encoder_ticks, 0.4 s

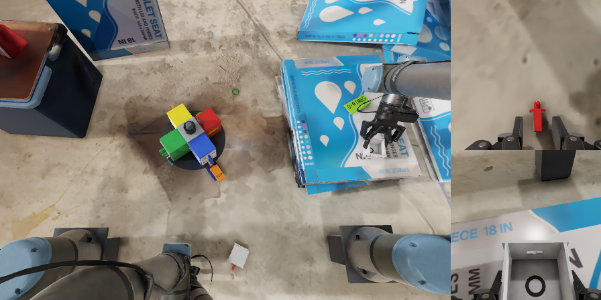R joints -91 -124 -109 -81 93 -173, 361 -571 142, -70 9 -71, 16 99 -3, 60. L joints -182 -130 -133 -33 101 201, -90 161 19, 22 45 -86, 90 -44 1, 32. Camera 75 7 945, 33 -1 -94, -1 -100 1
1009,641,812,1128,3108,76,60,-22,569,529,1668,3193,4335,32

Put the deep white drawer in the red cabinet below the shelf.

1009,641,812,1128,3108,76,20,-20,565,527,1675,3194,4336,32
